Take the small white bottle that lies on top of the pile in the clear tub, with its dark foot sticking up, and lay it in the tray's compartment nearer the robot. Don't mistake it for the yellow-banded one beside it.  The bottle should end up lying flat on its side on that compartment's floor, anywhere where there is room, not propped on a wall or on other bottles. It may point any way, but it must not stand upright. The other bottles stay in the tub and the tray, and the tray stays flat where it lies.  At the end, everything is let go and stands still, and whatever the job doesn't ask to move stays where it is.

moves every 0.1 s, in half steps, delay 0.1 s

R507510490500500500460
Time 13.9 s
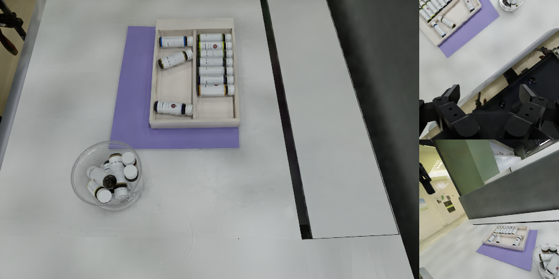C563 R419542357500600500439500421085

R514520481500500500460
R532544456499502502460
R544560440498502503462
R556582420495504506476
R559592412492504507488
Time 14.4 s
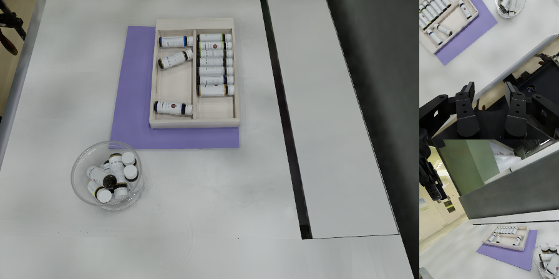C563 R426549349500600498438499422039

R561600406491506508500
R561600406490506510500
R560602408490508510500
R559602409490506510500
R558604411491506508500
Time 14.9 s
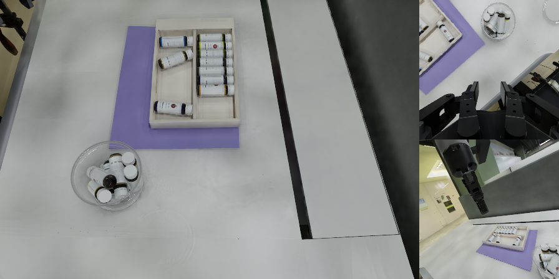C563 R440570328494599491435489425033

R556604410491506508500
R553608410491508508500
R552608412491508508500
R546608420492506507500
R539606427494504505500
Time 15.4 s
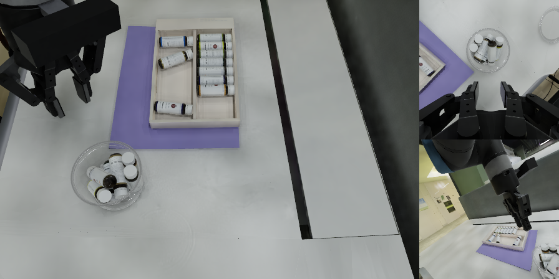C563 R453593309488598485432481429033

R524592443
R515582456
R503556475
R499542484
R496520495
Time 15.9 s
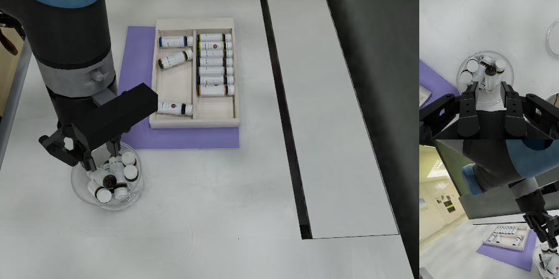C563 R458610298486598483431478431033

R496514499
R494506501
R494506501
R496504499
hold
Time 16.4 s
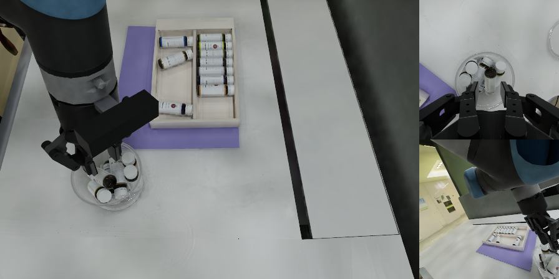C563 R458612298486597483431478431033

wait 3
R498510496
R499520492
R498532489
R498536489
R496534492
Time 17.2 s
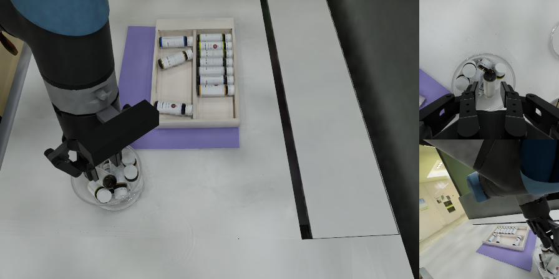C563 R458615297486597483431478431033

R495528494
R498518496
R500512497
R501504498
hold
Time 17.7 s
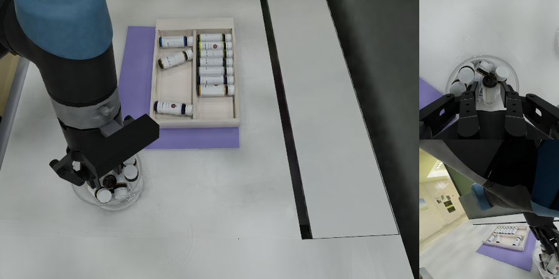C563 R457621295486597483431478431033

hold
hold
R501500498500500500467
R501500498500500500467
R500500500500500500467
R500500500500500500479
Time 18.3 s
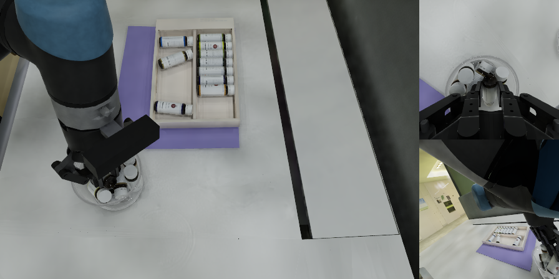C563 R457621295486597483431478431021

R500500500500500500479
R500500500500500500479
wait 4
R502482497
R506466495
R512424494
R518396496
R535392540513512502490
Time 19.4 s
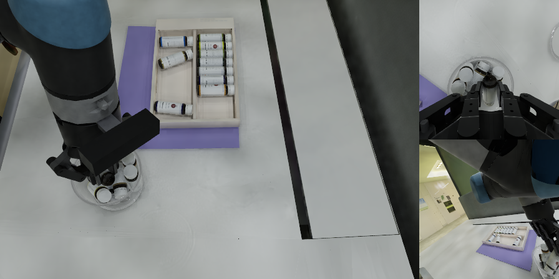C563 R457616295485597483432478431022

R551412587528524506490
R562462632547538510490
R564494643555542510490
R562534649561546512490
R563546648559546514490
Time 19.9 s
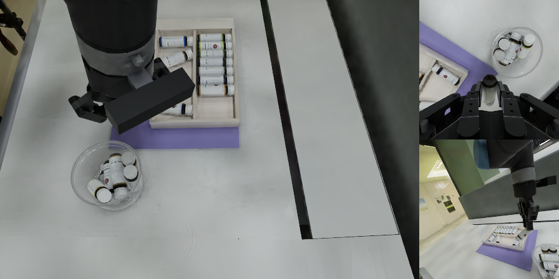C563 R469602316479596516418491444022

R557566636555544513490
R554574626551540512490
R537578594532524506490
R529576568516512505490
R516560536
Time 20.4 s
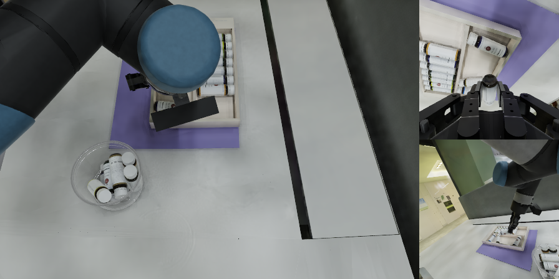C563 R479616341482582554405500468022

R509548521
R503522510
R500510507
R500502507
R500500507
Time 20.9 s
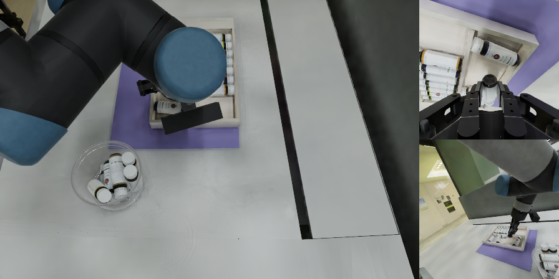C563 R481625345482581555405500469022

R501500506
R501500506
R499500504
hold
hold
hold
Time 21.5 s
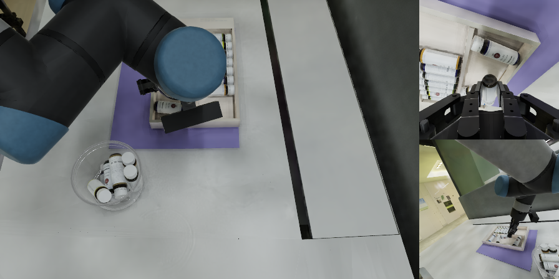C563 R481625346481581556405500469022

hold
R499508502500508500490
R498518503500516500490
R495530504500518500490
R496532502500514500490
R497532498500506500490
R497528498
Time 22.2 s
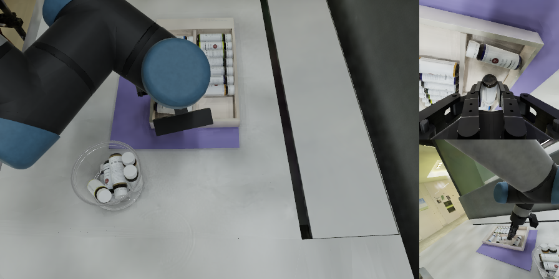C563 R481629347486581557403500477022

R498522496
R498516496
R498510496
R500506497
R498504496
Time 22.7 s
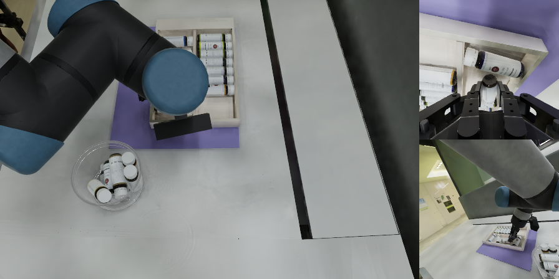C563 R481633347487581557402500478022

R498504496
R498504496
R500504497
hold
R500502497500500500514
R500500497500500500512
R501500498500500500512
R500500500500500500507
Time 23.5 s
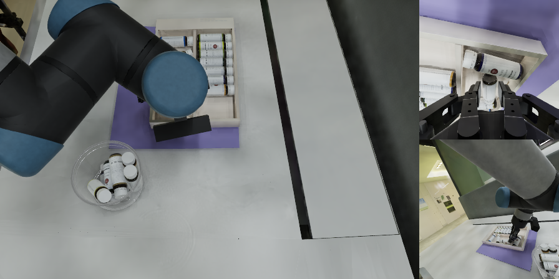C563 R480633347487581557402500478026

hold
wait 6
R500486500
R500474500
R500456500
R501448498
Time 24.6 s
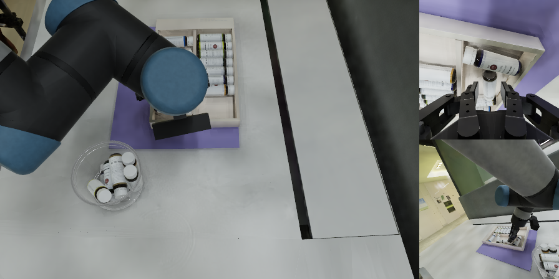C563 R480631347487581557402499478033

R503460500
R504480498
R504496498
R504496498
R503496500
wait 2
R501484498500500500540
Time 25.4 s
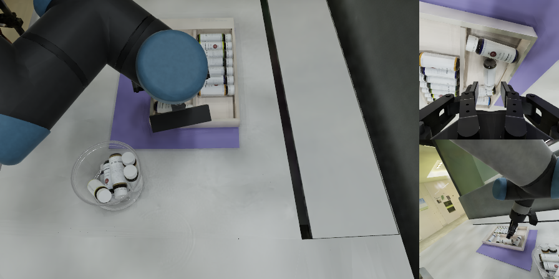C563 R480625347487581557402500478033

R502470497500500500540
R504438488500500500540
R504420478500500500540
R506424475500500500529
R504446478500500500518
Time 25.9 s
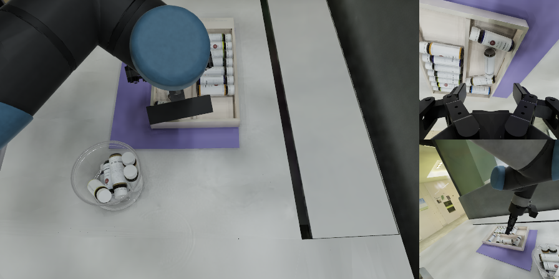C563 R481615345487581557402499478073

R504474488498500499506
R500488493
hold
hold
hold
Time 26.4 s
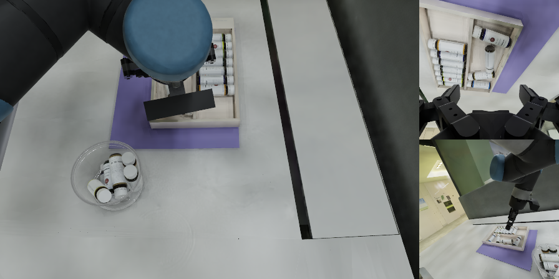C563 R482610343487581557402500478085

hold
hold
hold
hold
hold
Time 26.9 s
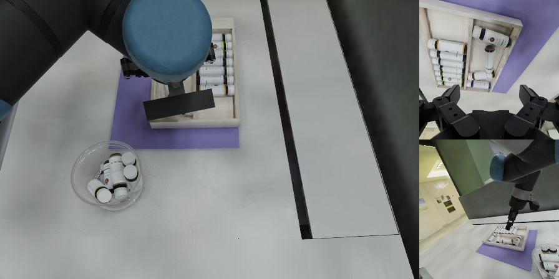C563 R482610343487581557402500478085

hold
hold
hold
hold
hold
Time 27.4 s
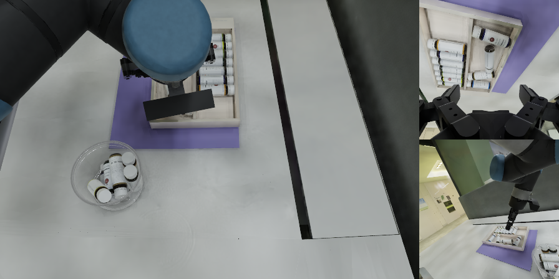C563 R482610343487581557402500478085

done
